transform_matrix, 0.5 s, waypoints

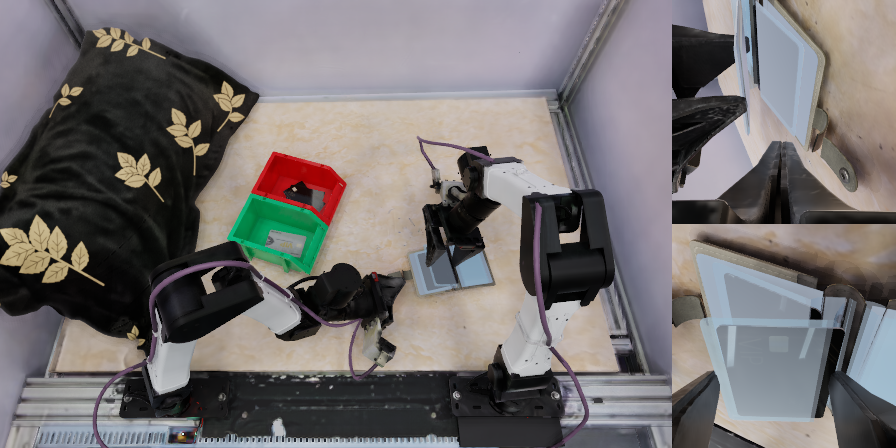R 270 -216 41, -6 38 -92, 17 -91 -38, 59. L 210 -125 47, 20 -88 -42, -10 41 -91, 0. Camera -161 -34 953, 49 4 -87, 0 -100 -4
right matrix: 0.984 0.167 -0.057 0.270 0.176 -0.909 0.377 -0.216 0.011 -0.381 -0.924 0.041; gripper: 0.059
left matrix: -0.975 -0.100 0.200 0.210 -0.224 0.411 -0.884 -0.125 0.006 -0.906 -0.423 0.047; gripper: 0.000

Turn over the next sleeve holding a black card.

right matrix: 0.979 0.143 -0.143 0.270 0.201 -0.606 0.770 -0.213 0.023 -0.783 -0.622 0.049; gripper: 0.054
left matrix: -0.974 -0.099 0.203 0.219 -0.226 0.409 -0.884 -0.171 0.005 -0.907 -0.421 0.059
